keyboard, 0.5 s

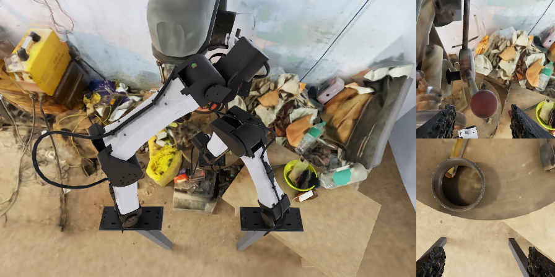R 20 972 454, 2 95 32, 100 -2 0, 65. L 74 465 477, 22 57 79, 96 1 -27, 47. Camera 1338, 0 86 51, 100 0 0

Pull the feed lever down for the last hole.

R> d1 f1 w1
